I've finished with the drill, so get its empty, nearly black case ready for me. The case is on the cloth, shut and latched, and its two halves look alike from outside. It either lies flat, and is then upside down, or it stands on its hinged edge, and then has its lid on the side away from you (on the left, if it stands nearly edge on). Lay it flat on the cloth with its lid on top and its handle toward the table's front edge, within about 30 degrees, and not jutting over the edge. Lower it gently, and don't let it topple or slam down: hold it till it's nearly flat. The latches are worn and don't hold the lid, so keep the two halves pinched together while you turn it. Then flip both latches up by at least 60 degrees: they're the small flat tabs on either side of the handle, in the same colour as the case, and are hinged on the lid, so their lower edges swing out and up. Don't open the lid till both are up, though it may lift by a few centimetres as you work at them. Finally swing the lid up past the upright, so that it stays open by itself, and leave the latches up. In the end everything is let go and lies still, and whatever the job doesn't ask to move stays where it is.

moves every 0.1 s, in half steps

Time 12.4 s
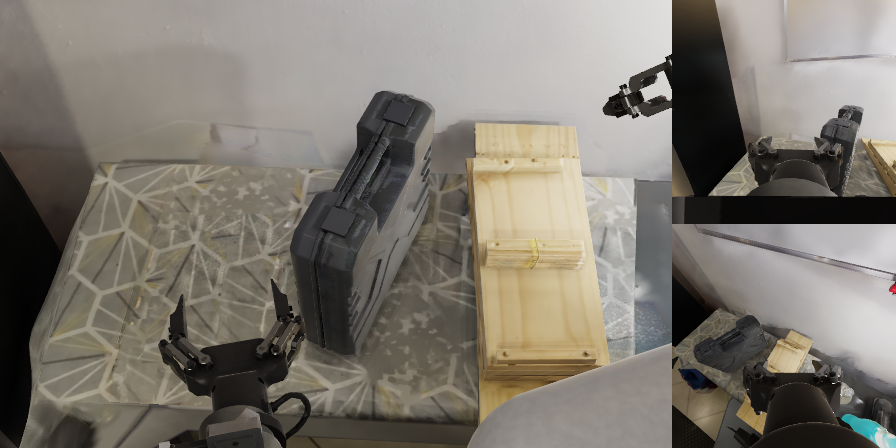C556 R568662392475584548589501545090e673614344 L467694363483525595598499518089e493673205

L501470502487504503491
L505438504472508505491
L510408515473512509483
L515416521475514508488e174404575
L526446526472518511490
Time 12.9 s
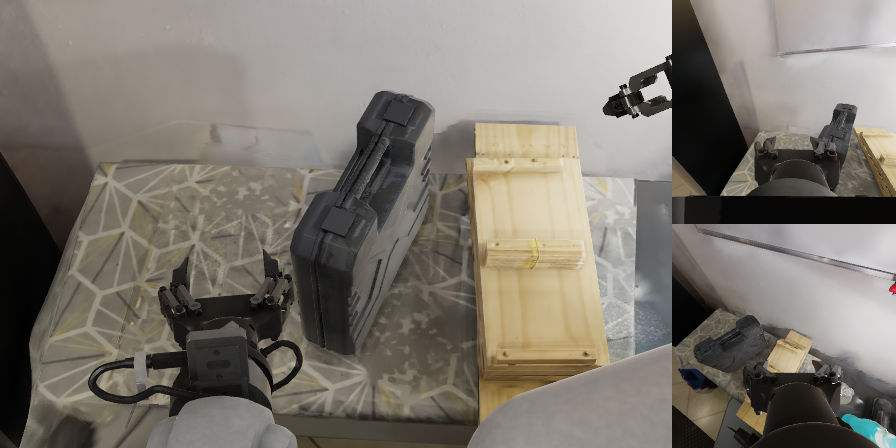C556 R568662392475584548589501545090e673614344 L468683365487543589599503512072e465670212

L530466525464518511500e205310664
L531480530459518511500e272322690
L525490530457518513500e335328695
L519502536457516513500e386338690
L519508543455516512500e422336690
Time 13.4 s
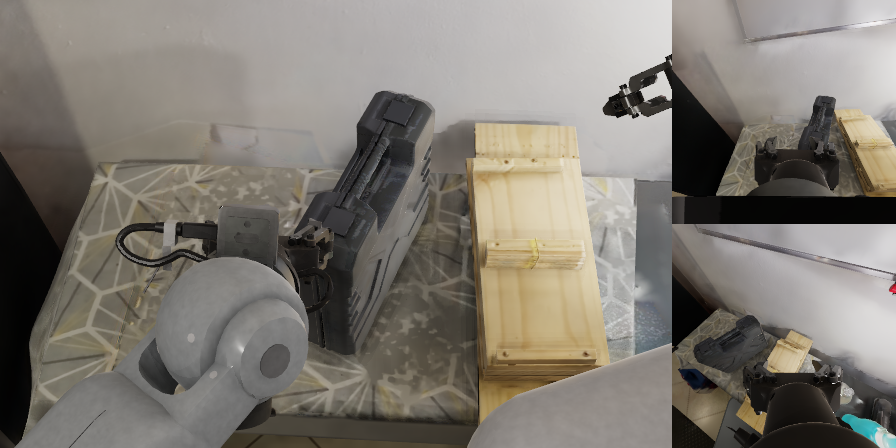C556 R568662392475584548589501545090e673614344 L481679372501564577600506494069e421639250

L519512549453518514494e442314698
L518512555450518515494e466288704
L519512559448520516494e492262707
L511510565447520518500e524234704
L503506569448518521500e561212696
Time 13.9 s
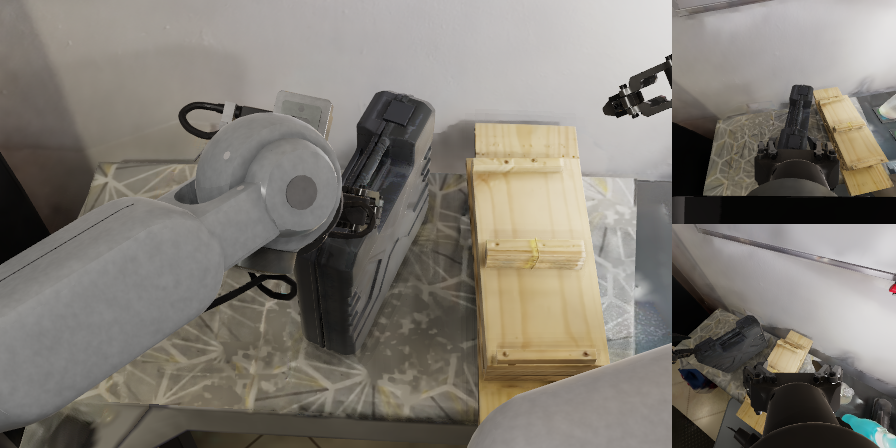C556 R568662392475584548589501545090e673614344 L496684380513583554597501475062e418611283

L492500574452516522500e606206677
L465490559472506519500e594278609
L461486558483500516500e595350570
L497504534479506507500
L514504533482508505500
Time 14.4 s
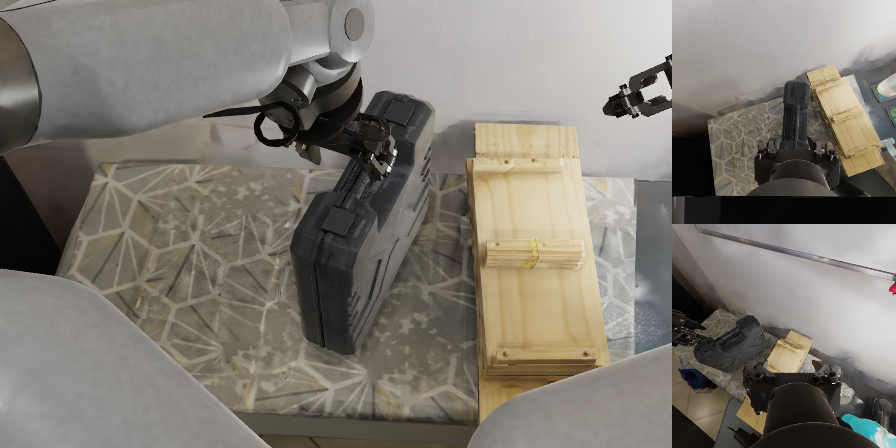C556 R568662392475584548589501545090e673614344 L498684390510595530594502465062e439569310

L497500524490502506500e577434536
L499500518493502504494e567452529
L501502517491504502494
L503502518493504502500
L501502517493504504500e564470524
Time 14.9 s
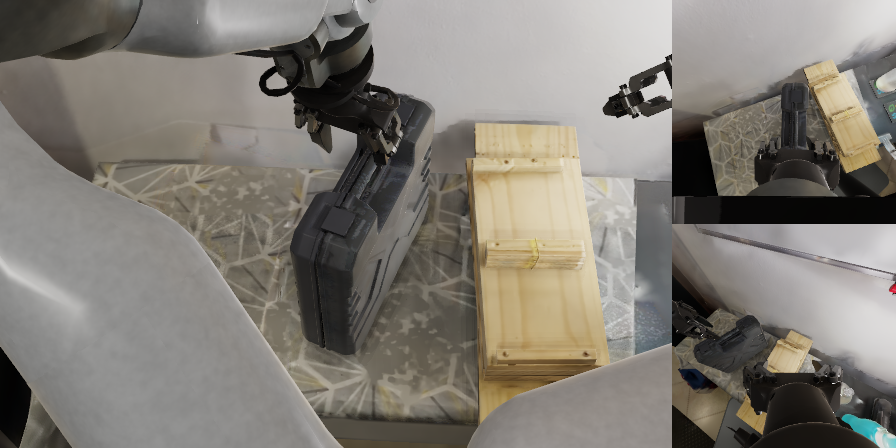C556 R568662392475584548589501545090e673614344 L500685394509597521592500461057e455559318

L504502514493504502500e570470524
L502500515495502503500
L500500515493502502500
L504500509494502500500e548488515
L493498509
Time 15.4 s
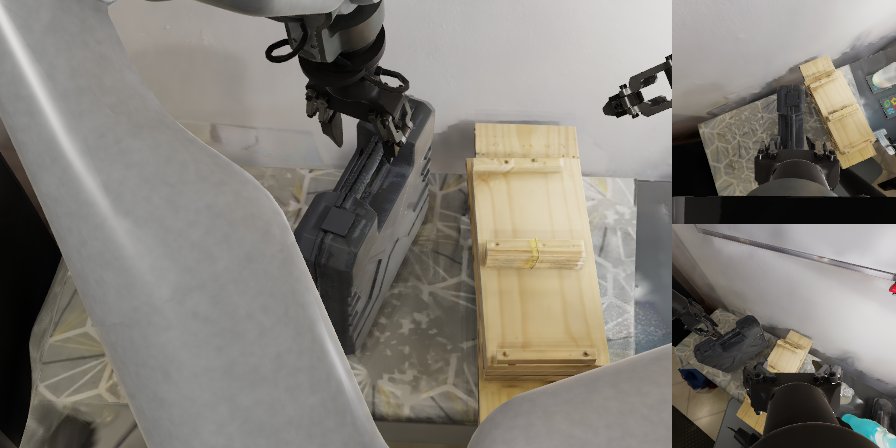C556 R568662392475584548589501545090e673614344 L502685396509598516591498459057e468555323

L493498504
hold
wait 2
L501518504502500501493
L502538507500500500493
L501546502498502501489
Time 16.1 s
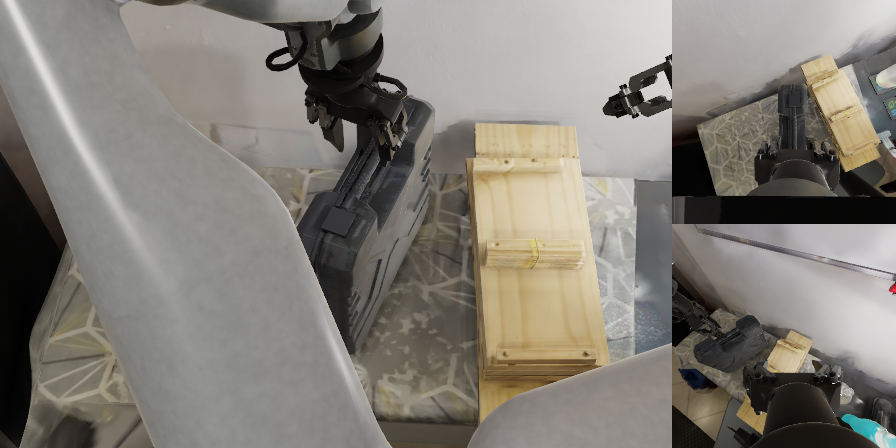C556 R568662392475584548589501545090e673614344 L502690397509598516591498459050e469556325

L499538504499502502493
L499528504500500500495
L498518501
L499514504500500500493
L499514504502500501494
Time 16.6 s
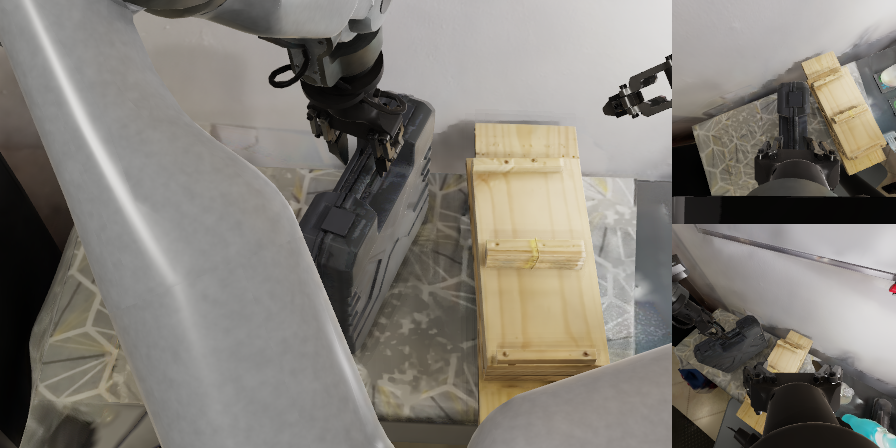C556 R568662392475584548589501545090e673614344 L502695398509598516591498458041e469560328

L499518502499500502495
L500518500e490518507
L500518500e486518506
L501514502
L501508502502502499462
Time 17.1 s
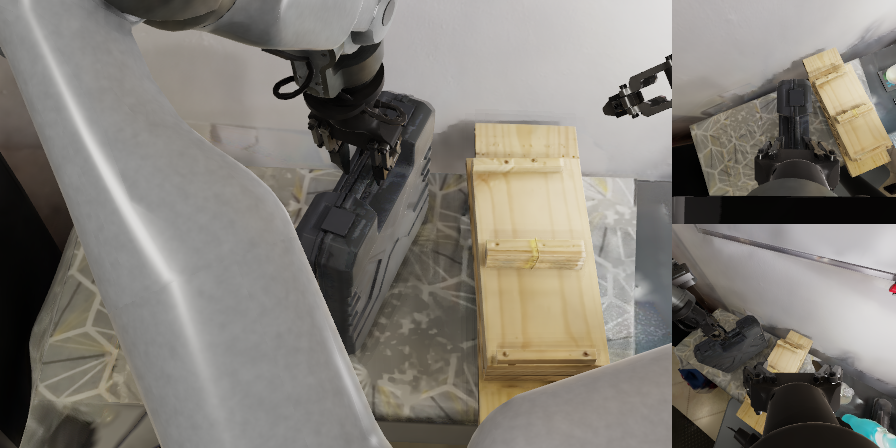C556 R568662392475584548589501545090e673614344 L502699398508598516591499458033e468564330

L501502502502502499462
L502500499500500500473
L502500499500500500478
L502500499500500500478
L501500498500500500478
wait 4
L496476486510518501490
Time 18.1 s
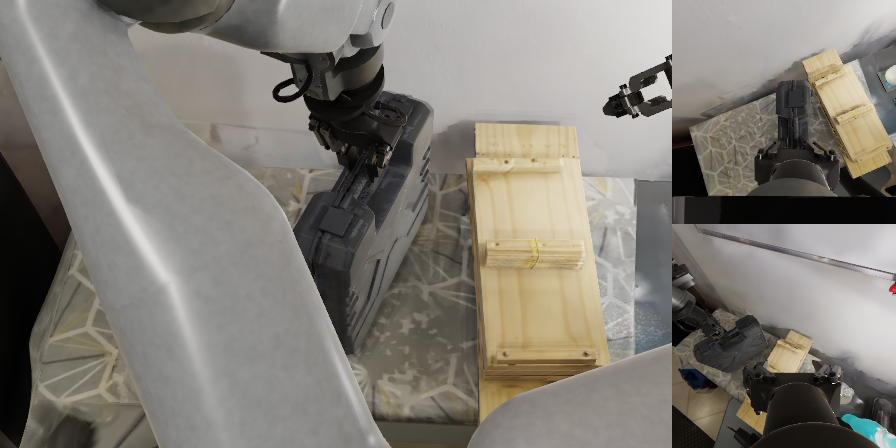C556 R568662392475584548589501545090e673614344 L502699398509598517590500456023e467563329

L492452471522536502490
L491456474522548502490
L493478481517554505490
L488492482519554507490
L485490481523554508490e454494462
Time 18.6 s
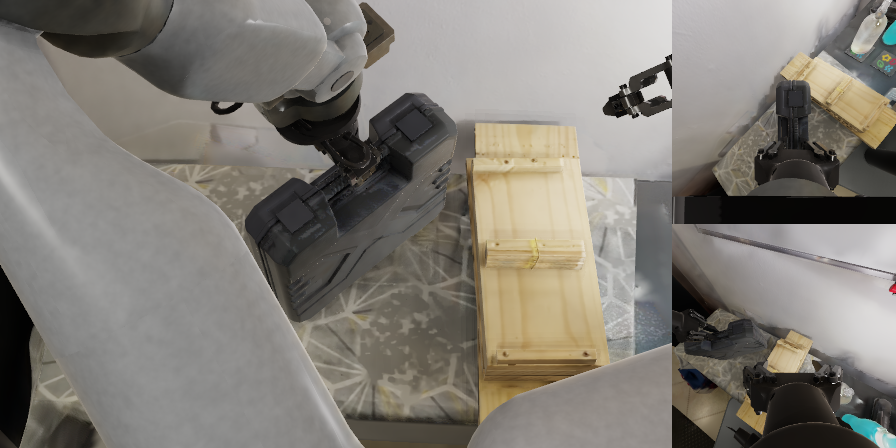C556 R568662392475584548589501545090e673614344 L498692393515594531560516422023e460556319

L484496475524552511490e451500461
L489502474524550511490
L489510474525550515490
L479518478528548518490
L478530475532544519490e470518489
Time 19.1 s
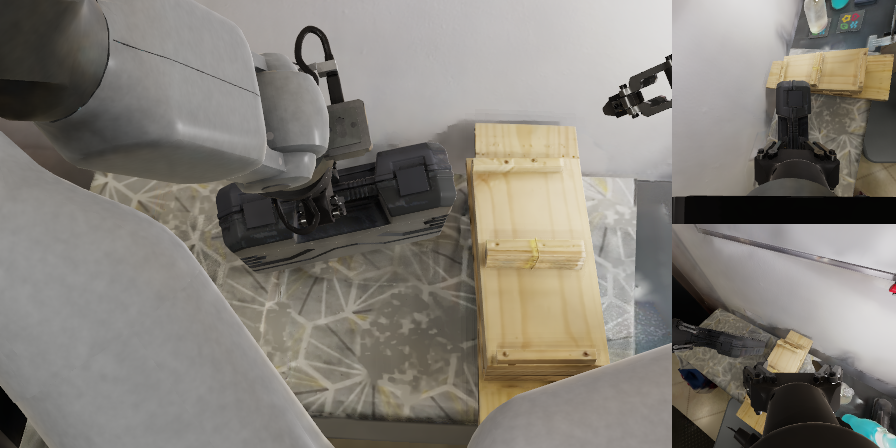C556 R568662392475584548589501545090e673614344 L493695387519587545515543411023e452557313

L475538470534540520490e464530496
L472558459544524512490
L468570452553510504490
L471590434552500500490
L481598428552500498490
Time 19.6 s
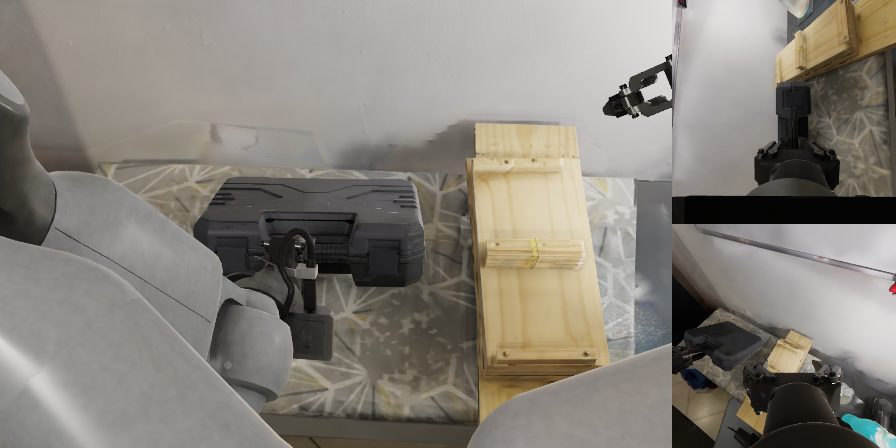C556 R568662392475584548589501545090e673614344 L486710379521560578498580439023e439582315

L491600427553500496490e440732498
L489602428553498496490e455746467
L491604442555498497490
L494602455558500500490
L493578473543500502490e514670421
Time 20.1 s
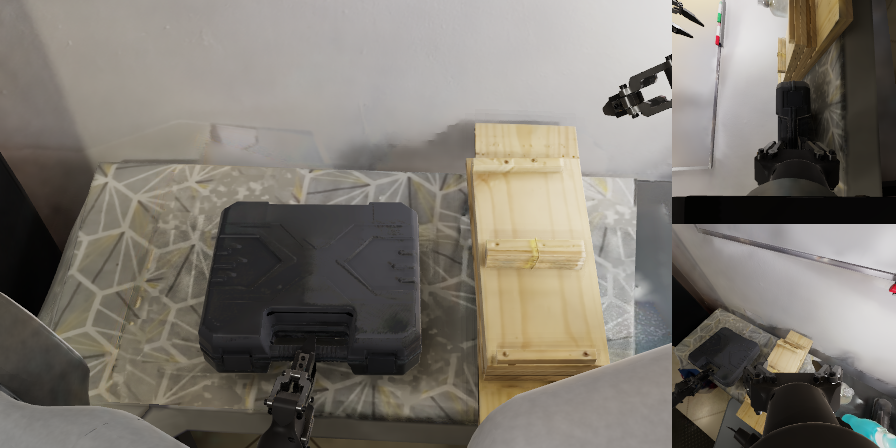C556 R568662392475584548589501545090e673614344 L486732365522519596501598480023e433636309

L494552486527500501490e503608416
L490538497521496500490
L490538497521496500490
L492524500512498501490
L491508502
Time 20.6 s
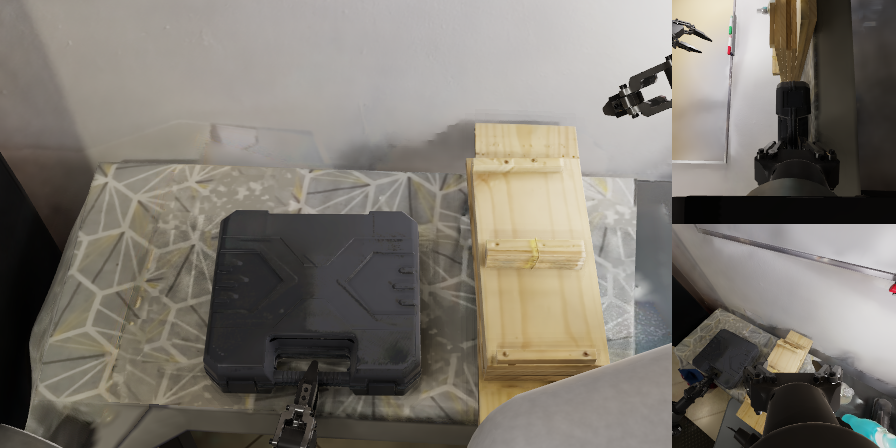C556 R568662392475584548589501545090e673614344 L486741363522501597501600499023e435657292

L493502502
L496502501
L496502501
L496502501
L496502501
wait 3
L498502499500500500517
L498502499500500500517
L500502500500500500515
L506500500501500498505
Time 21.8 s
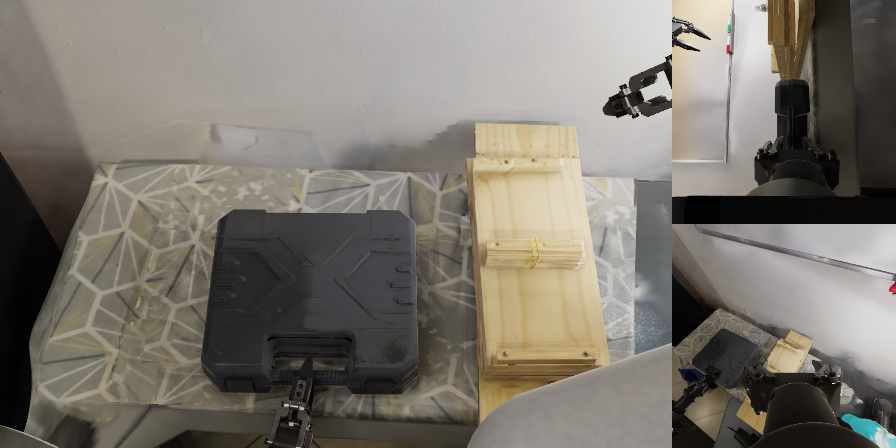C556 R568662392475584548589501545090e673614344 L484742363522501598500600499038e435657291

L504498499
L504498501
L504498501
L498498477
L491498450
L487504436496498493500
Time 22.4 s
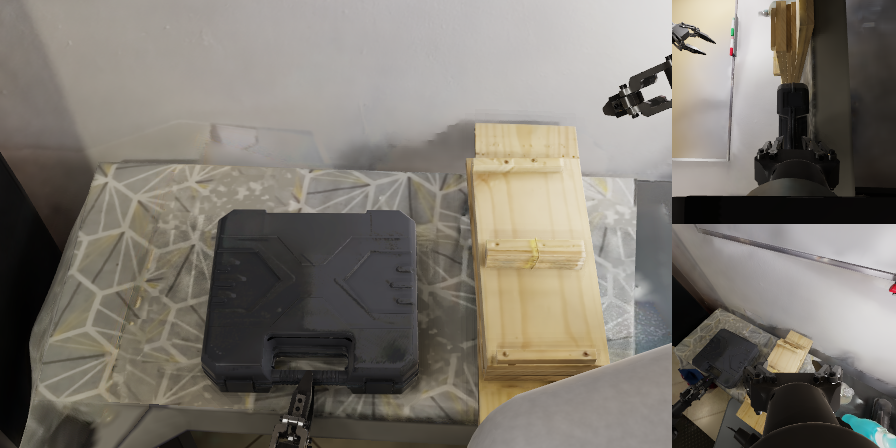C556 R568662392475584548589501545090e673614344 L484742357522500598502600499038e433657286

L491502442494496484500
L511500468490492460500
L525502486486488440500
L536500498485486434500e504522443
L538502496485486434500e503522430
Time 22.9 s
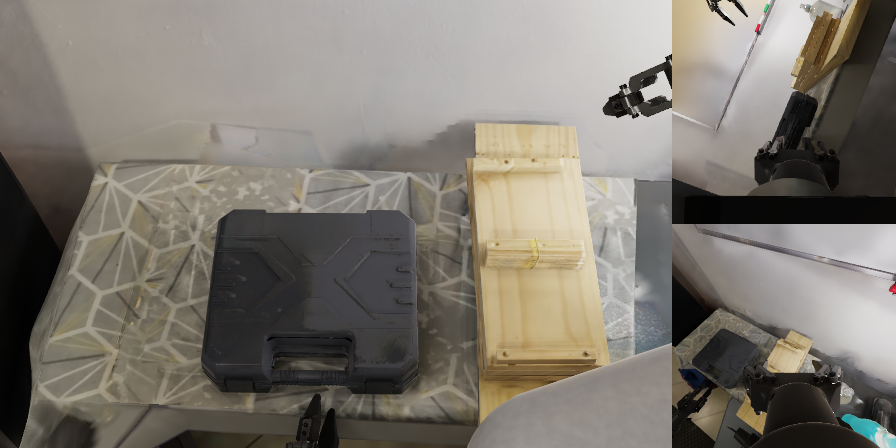C556 R568662392475584548589501545090e673614344 L489742351515503599545589490038e433660275

L527502493485484434500
L532500497485486434500
L534502497485488434500e507514454
L538500496485488434500e507514444
L528500495485484434505
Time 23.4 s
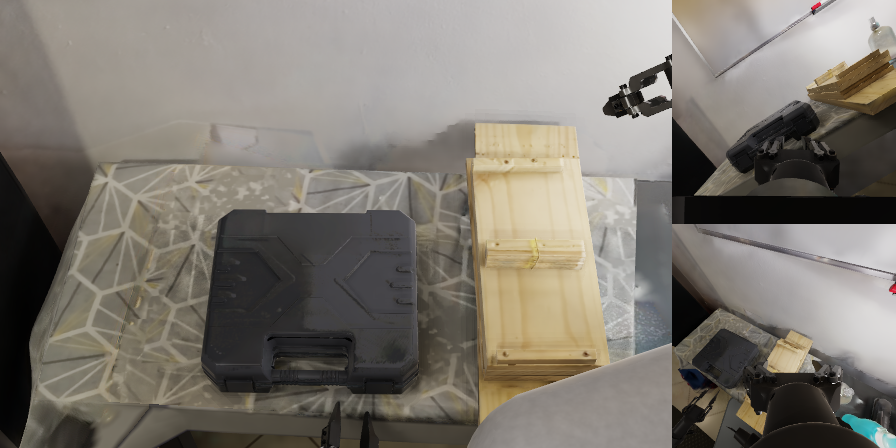C556 R568662392475584548589501545090e673614344 L498743350507510599588545489039e434664264

L532500497485486434505
L536500498485488434500e507508469
L537500496485488434500e506508464
L518498497492490460500
L504496499499498489500
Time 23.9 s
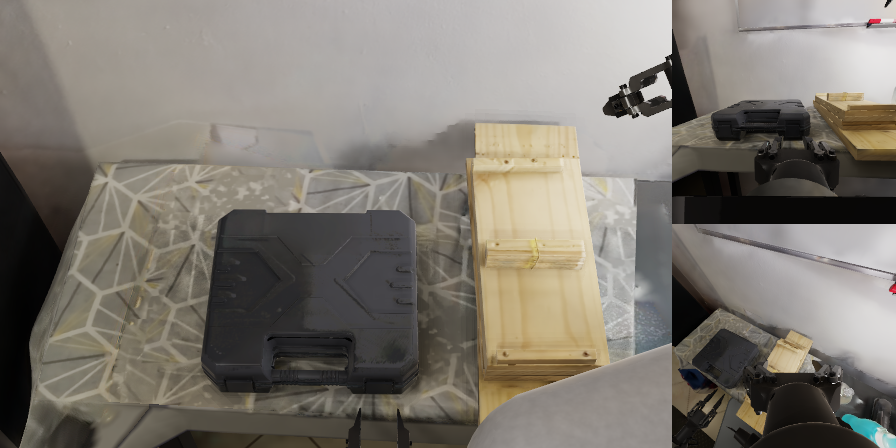C556 R568662392475584548589501545090e673614344 L505742349504518598600499496043e435666259

hold
hold
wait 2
L498504514
L498508529500498500500
L499504533
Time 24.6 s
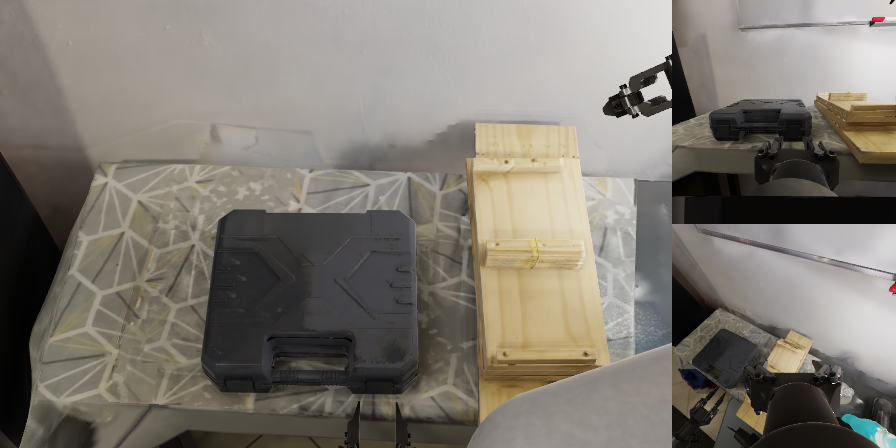C556 R568662392475584548589501545090e673614344 L504743352504518598600498496043e436666260

L501500525
L500500516e506506487
L499500512e505506481
L497502503499498502478
L496502501499500502478
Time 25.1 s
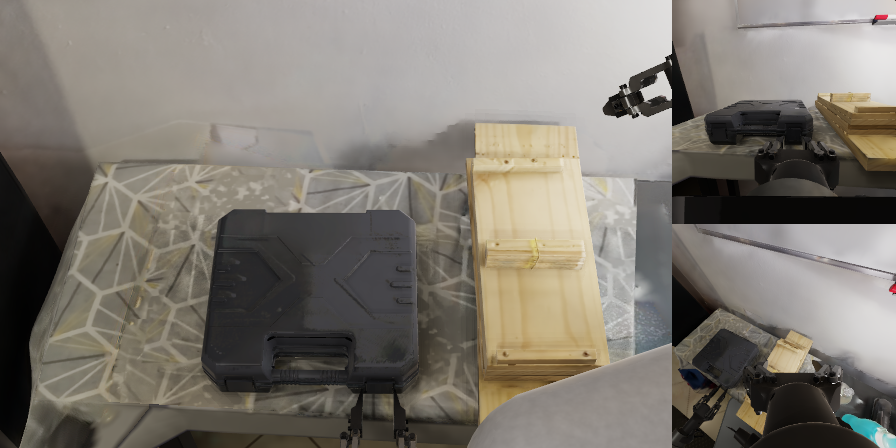C556 R568662392475584548589501545090e673614344 L505743356504518598600499497033e436667259

L498502499500500500484
L500502500500500500493
L500502500500500500493
L500502500500500500493
L499500498483500501490
L499500496466500501490
L500496492458500501490
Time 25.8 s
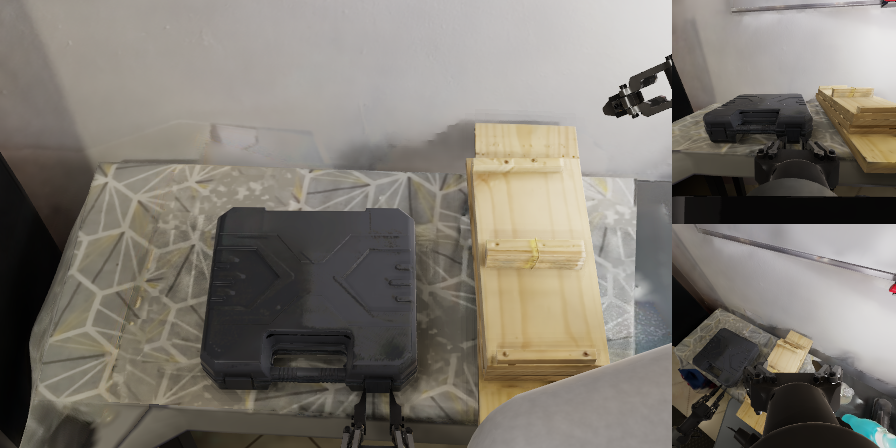C556 R568662392475584548589501545090e673614344 L504743356503533594600499497028e433663260

L501496490458500501490
L501494490458500501490
L501492490460500501490e482474499
L500492492460500501490e485480502
L500492492461500499490
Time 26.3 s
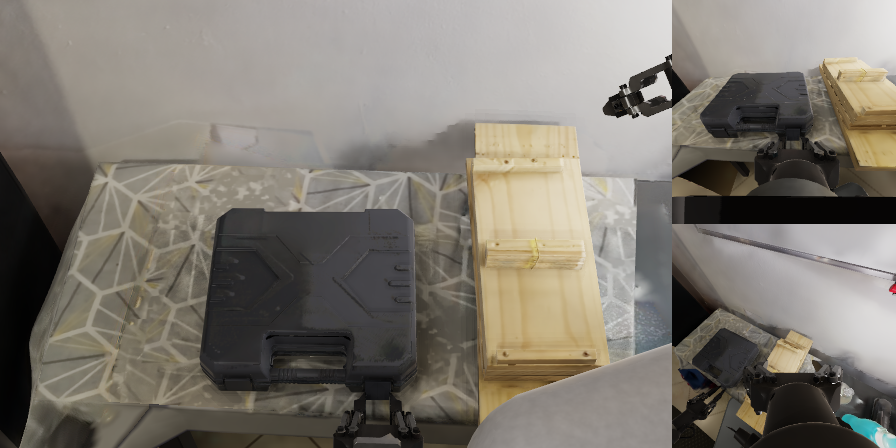C556 R568662392475584548589501545090e673614344 L504743354503565576600499498028e428656262

L502490494461500499490
L501490496460500501490
L502490499460502501490
L502490501462502502490
L501490502462500502490
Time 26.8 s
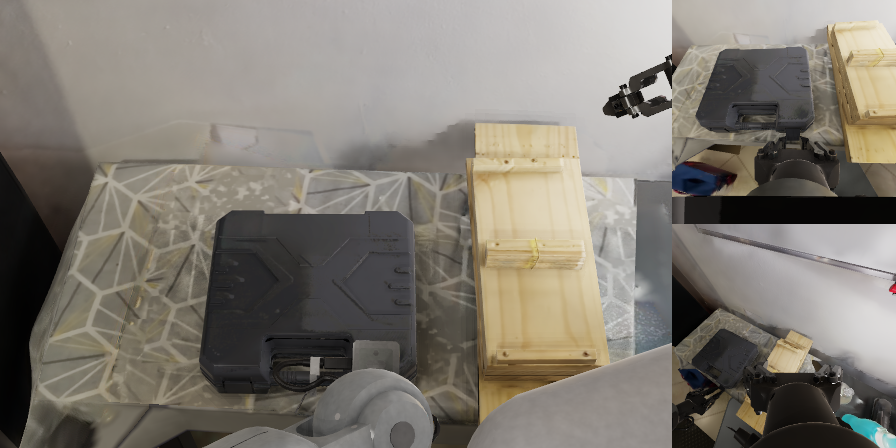C556 R568662392475584548589501545090e673614344 L504742351502589546600499498028e428654272

L501490504463500500490
L498490506463500500490
L498490508462500502490e509480586
L499490510462500502490e511468594
L495490509462502502490
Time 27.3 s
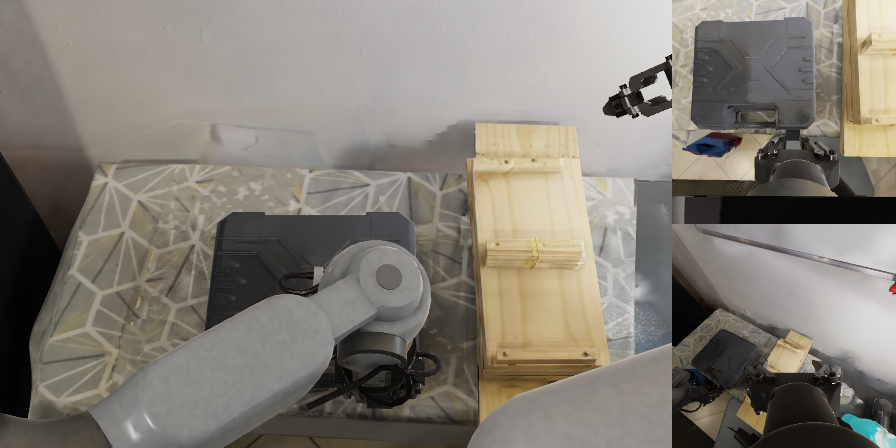C556 R568662392475584548589501545090e673614344 L505740350502599511600498499028e431651290

L495492511462502502490
L495492511464500502490e518410619
L493494510480500505490
L487498511496500505490
L494504500
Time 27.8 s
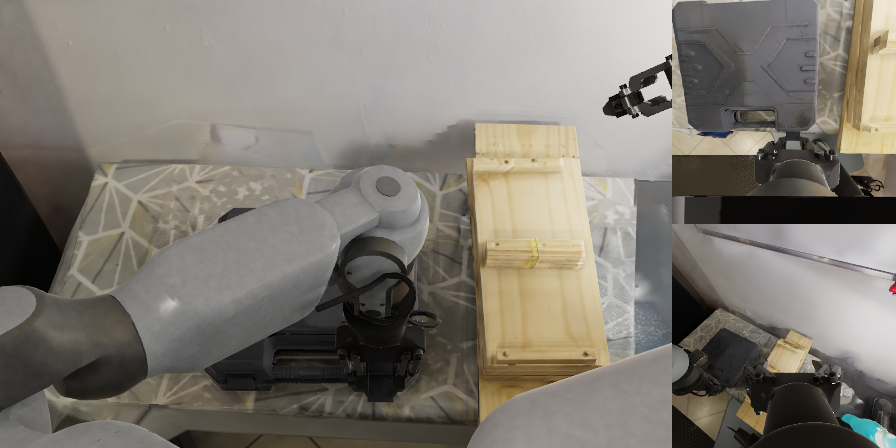C556 R568662392475584548589501545090e673614344 L505739351501600491600499499028e434640307

L494502498
L494502498
L496502499
L496502499
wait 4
L500500500500500500517
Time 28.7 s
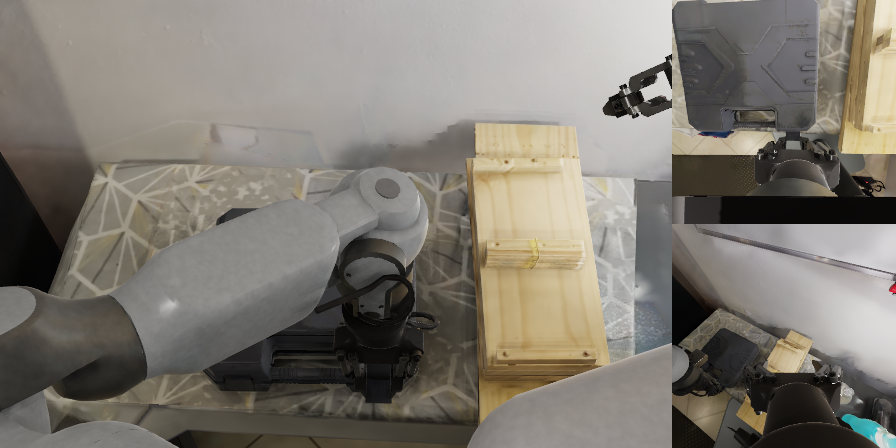C556 R568662392475584548589501545090e673614344 L504739351501600491600499499029e434640307

L500500500500500500517
L500500500500500500513
hold
hold
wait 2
L497492489521500500500
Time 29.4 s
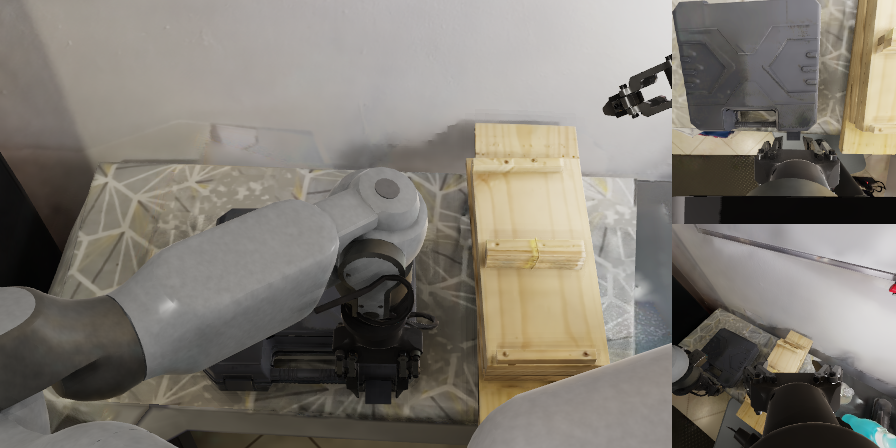C556 R568662392475584548589501545090e673614344 L503739352500600495600500499043e432640305

L492484475542500499500
L486486461547504495500e439478398
L478492469547504495500e444472395
L455502477544502498500
L450510480545502496500
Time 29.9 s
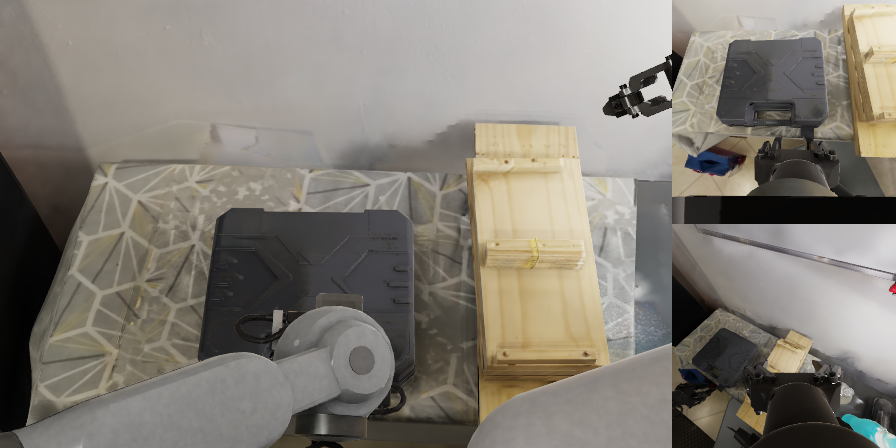C556 R568662392475584548589501545090e673614344 L494737350501592539600500499043e420635280

L439514481545502496500
L435518480544502498500
L434520484544500498500
L430522482544498498500
L424524483546498500500
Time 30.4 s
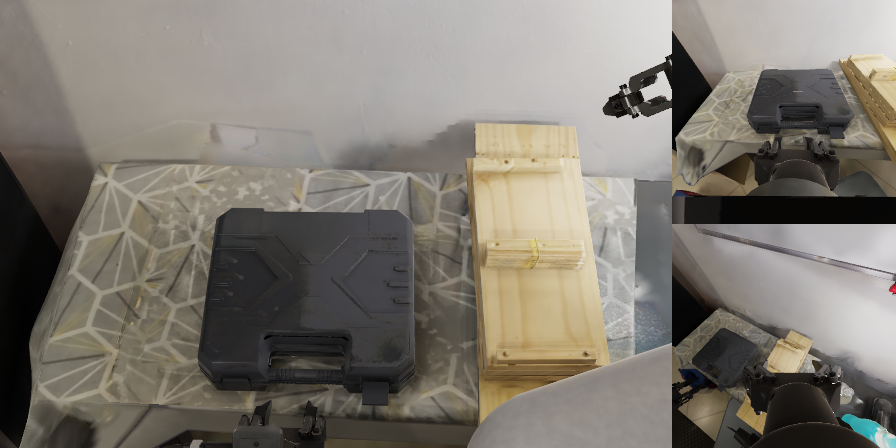C556 R568662392475584548589501545090e673614344 L478738349504565576600498497043e416631257

L423526485546500500500
L432528489544500500500e512534479
L437528495543498502500e520554489
L462522504537498502500
L477520508529498502500
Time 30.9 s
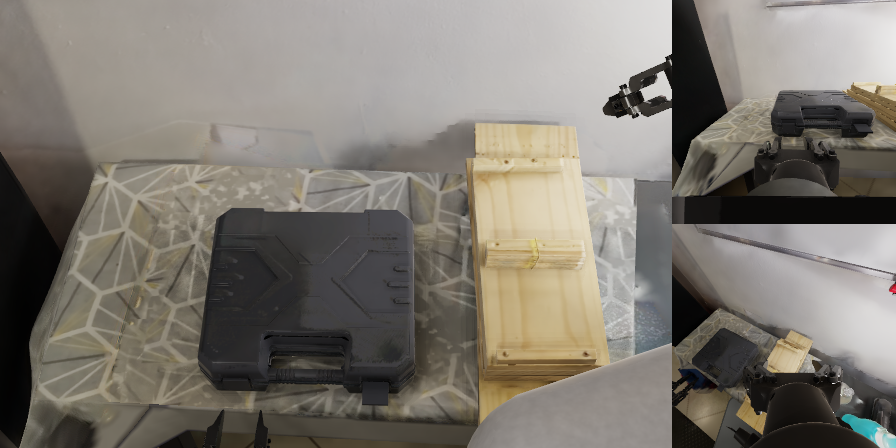C556 R568662392475584548589501545090e673614344 L465741349504531595600498497043e420640252

L489512511525500501500
L489512511525500501500e554576405
L484510504514496502500
L481506501506494502500e521522462
L489500501
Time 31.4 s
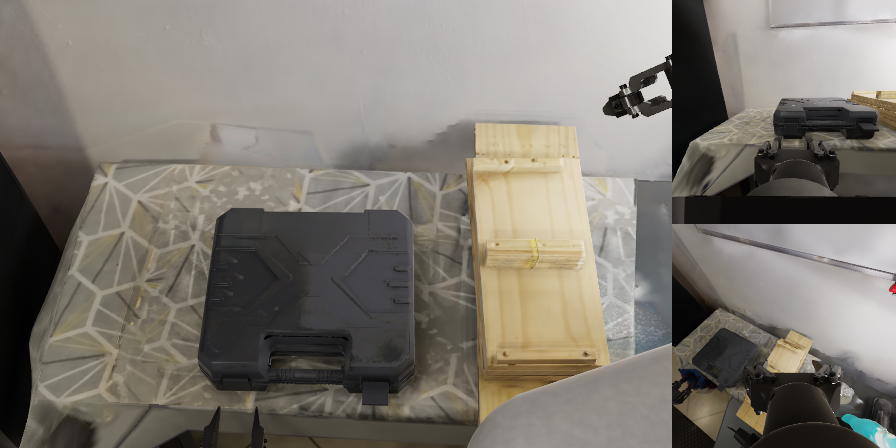C556 R568662392475584548589501545090e673614344 L464743351503519598600499497043e427651243

hold
hold
hold
L498500516
L494500527500502500500
L491498531
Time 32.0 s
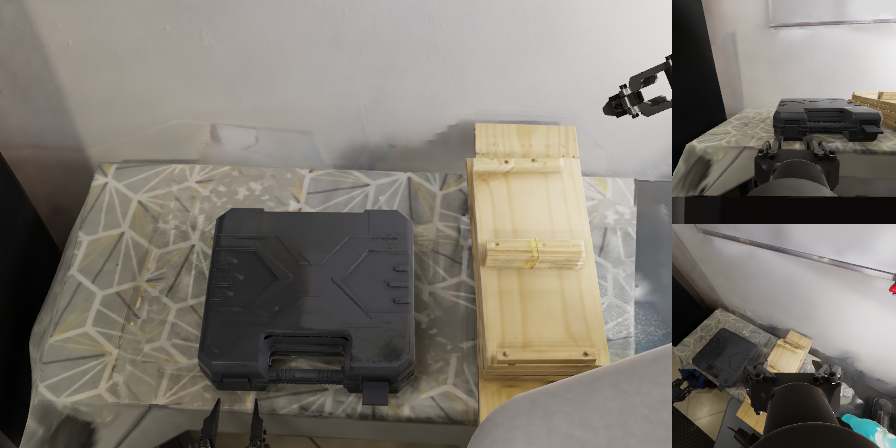C556 R568662392475584548589501545090e673614344 L463743354504519598600499496043e427651243

L493498525e509510490
L500500516e513512483
L497500510
L496500505500500500477
L498500501500500500477
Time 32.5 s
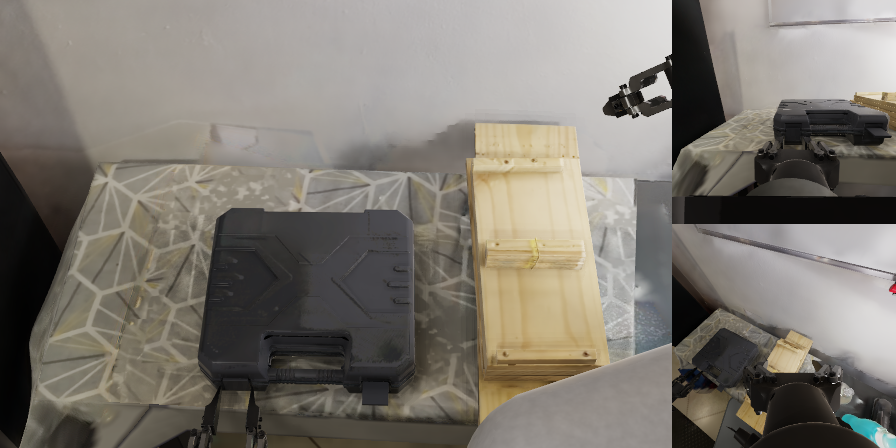C556 R568662392475584548589501545090e673614344 L463743357504518598600499496033e428652242

L498500501500500500483
L498500501500500500493
L498500501500500500493
L498500501500498500493
L499498498483498501490
L497498495466500501490
L500496494460500501490
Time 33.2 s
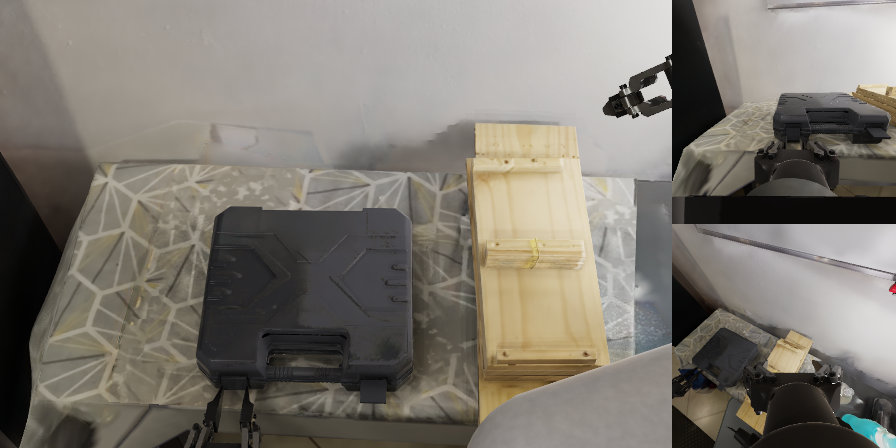C556 R568662392475584548589501545090e673614344 L463743357504533594600499496028e425647241

L502494492460500501490e477446487
L504492493458500501490e482454489
L504492493460500501490
L504492493461500499490
L504492493461502499490
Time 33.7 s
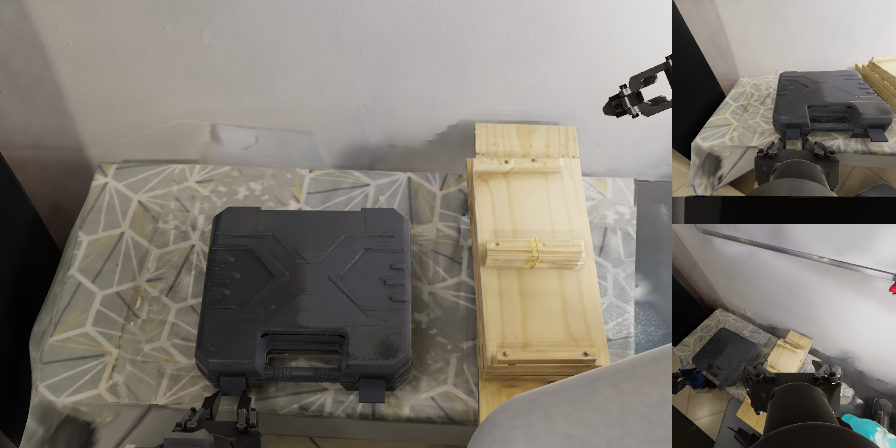C556 R568662392475584548589501545090e673614344 L462743355503565576600499498028e421637241

L504490495460502501490
L505490497460502501490
L504490499462500502490
L504490501463500500490
L504490501463502500490
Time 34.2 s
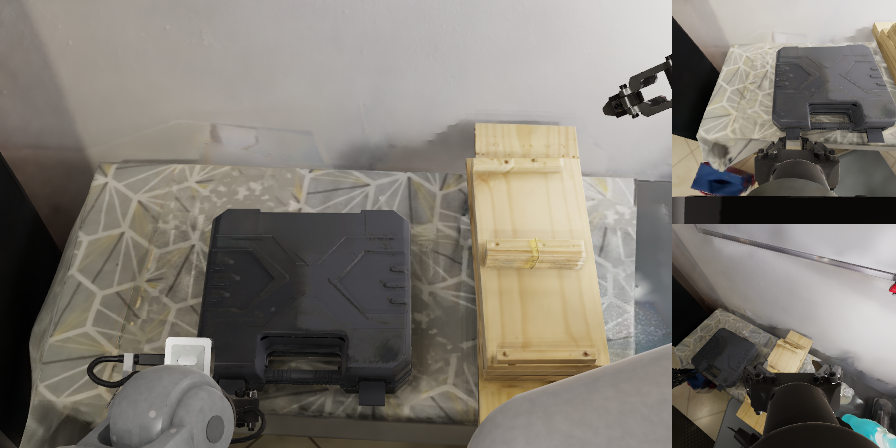C556 R568662392475584548589501545090e673614344 L462742353502589546600499498028e419636250

L503490503462502502490
L502490507462500502490
L498490506460502503490e473382669
L491490504457502505490e494360685
L484490500455502506490e523342700
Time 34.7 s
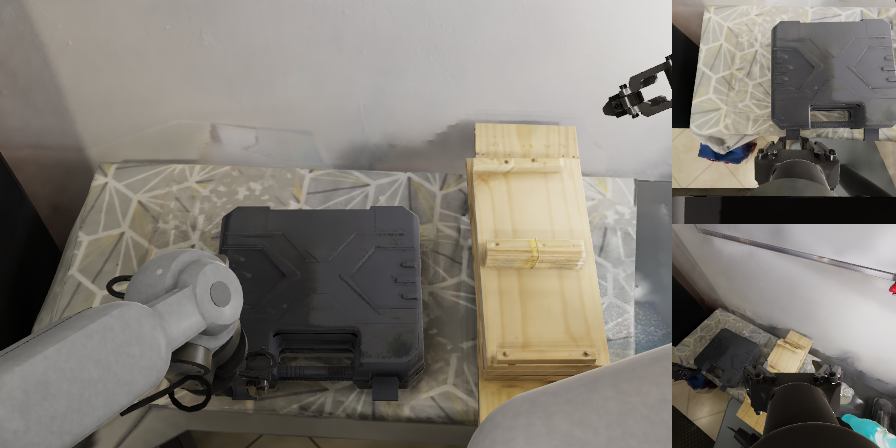C556 R568662392475584548589501545090e673614344 L467740353505599515600496498028e416623278

L473490501469502508490e523388633
L467494499487500509490e514446554
L476502497498498506490
L493502496
L494502498
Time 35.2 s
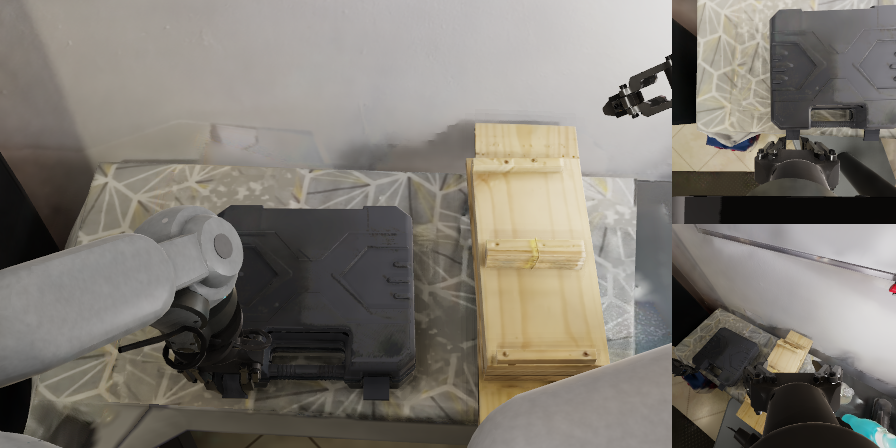C556 R568662392475584548589501545090e673614344 L463739353501600506600499498028e419610293

L496502499
L496502499
L496500499
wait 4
L500500500500502500515
L500500500500502500515
L502500499498500499512
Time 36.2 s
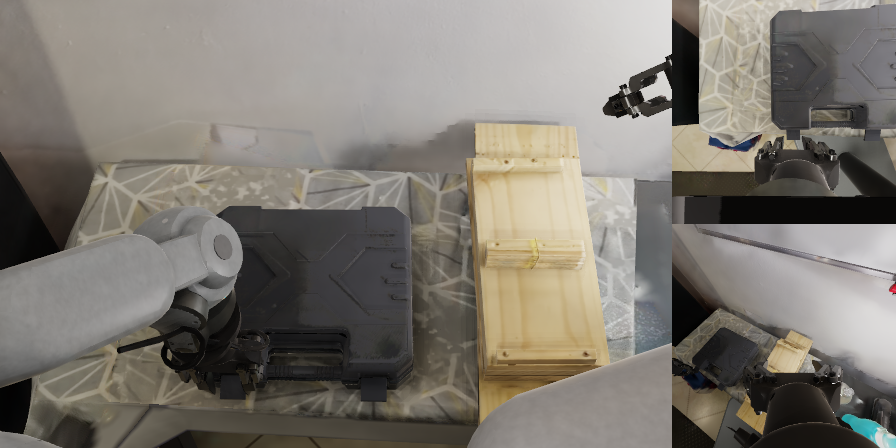C556 R568662392475584548589501545090e673614344 L463739353501600506600499498040e419610293

hold
hold
hold
hold
L499496483517518515500
L497490468533534532500
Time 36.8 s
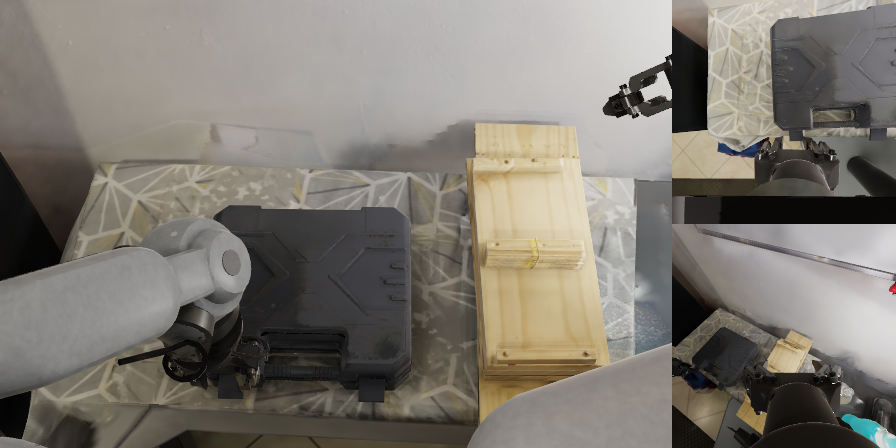C556 R568662392475584548589501545090e673614344 L460739353492598515599510490042e418610292

L514494456534542534500
L521498469534544533500e502498507
L516502480534542534500e509506526
L511504482533542536500
L512508487534542534500
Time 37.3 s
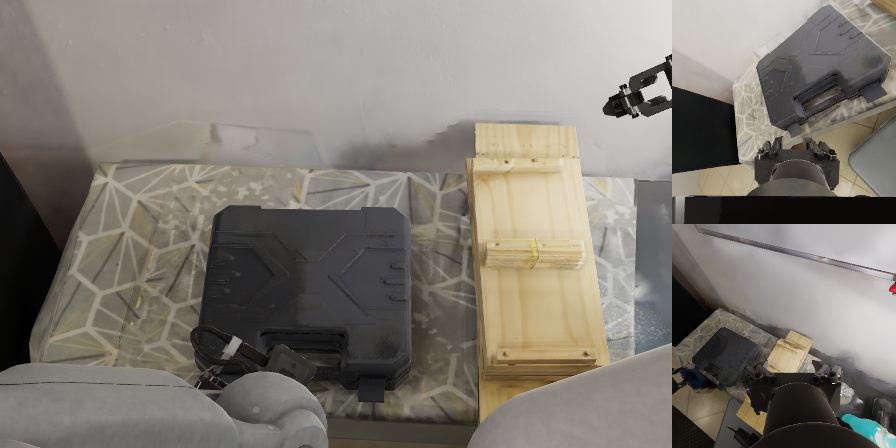C556 R568662392475584548589501545090e673614344 L461737351474580555580550465042e419614292

L509512484533542536500
L506510485533540536500
L502512486533540536500
L499512489535540539500e513580485
L496512491535540539500e509582467
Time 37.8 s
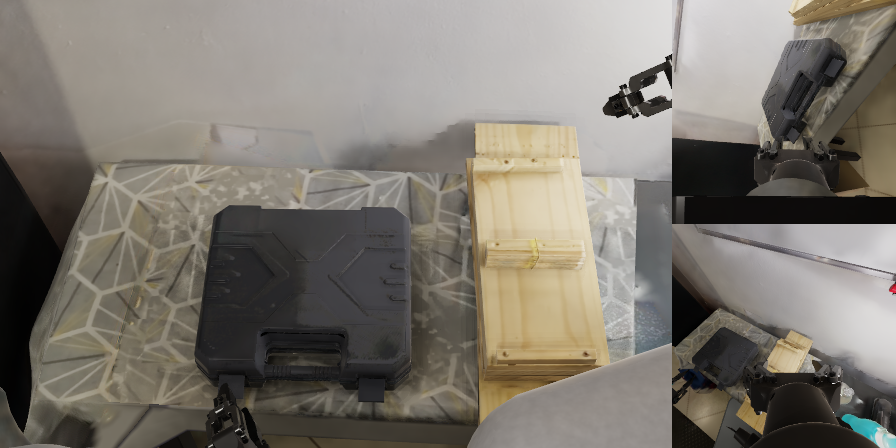C556 R568662392475584548589501545090e673614344 L463737351479550584546581463042e423628297

L489512489537538539500
L491510495539540540500
L493512494536540541500
L485508496536536541500
L484506500522520525500e501534444
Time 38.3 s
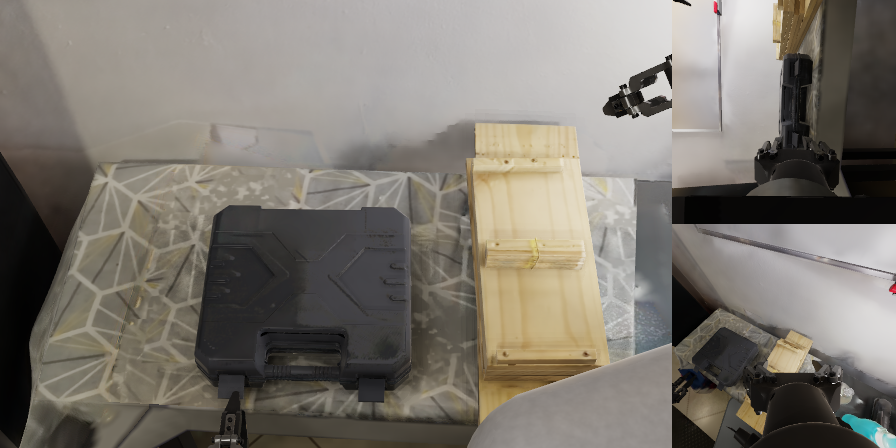C556 R568662392475584548589501545090e673614344 L463738350504513599503599487042e425645282

L482506499506502508500e499512473
L493500502
hold
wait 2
L495498517
L492496535
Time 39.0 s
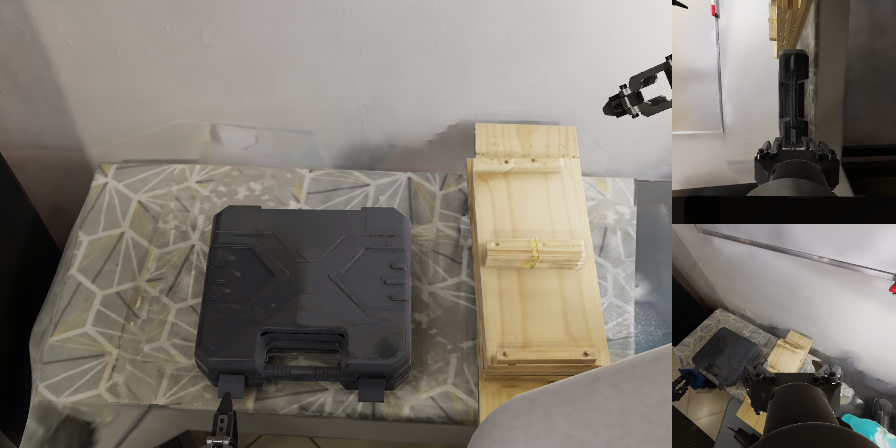C556 R568662392475584548589501545090e673614344 L461739351504512599501599488042e424646279

L496494536e495498482
L501496527e494502469
L495500511
L496498507
L499498502500502500460
